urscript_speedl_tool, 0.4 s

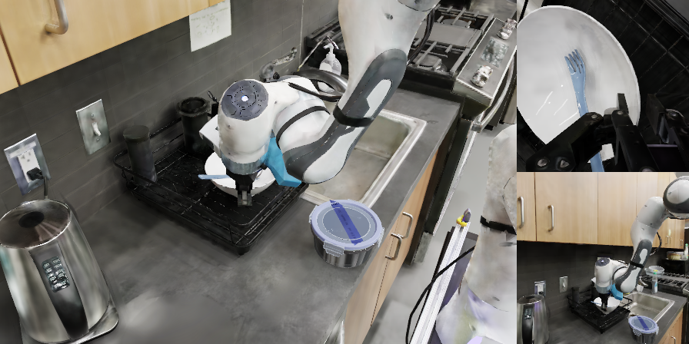R -31 612 749, -3 88 47, 4 47 -88, 26. Camera 726, 0 60 80, 100 0 0

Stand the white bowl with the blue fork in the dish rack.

speedl(in_tool([0.053, -0.036, -0.130, -0.28, -0.06, -0.22]), a=5)
rq_move(133)
